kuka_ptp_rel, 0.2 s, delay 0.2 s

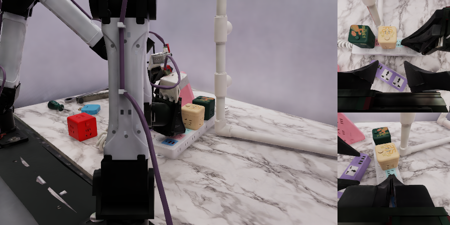R joints 48 106 31 53 44 16, 341 -86 48, 96 4 -27, 3 -100 -2, 0. L joints -29 107 62 6 37 24, 362 6 80, 25 -82 -51, -95 -30 2, 80. Camera -208 -612 369, 65 68 -34, 73 -69 0

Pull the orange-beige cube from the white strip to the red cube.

R: PTP_REL {A1 0.07, A2 0.30, A3 -0.05, A4 0.48, A5 0.19, A6 -0.06}
L: PTP_REL {A1 -0.10, A2 1.51, A3 -0.97, A4 4.58, A5 0.28, A6 -1.67}
L: GRIP(80.2)
